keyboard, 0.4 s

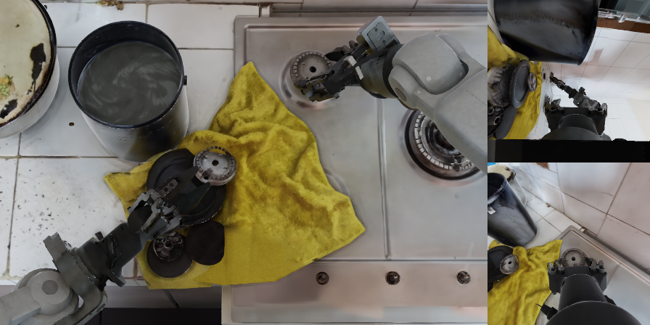R 114 1165 525, -44 82 36, 70 6 72, 74. L -61 1047 305, 76 -12 64, -14 -99 -2, 89. Camera 1222, 0 95 30, 100 0 0

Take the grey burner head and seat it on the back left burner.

R> d2 f20 w2 e1 l3 x41
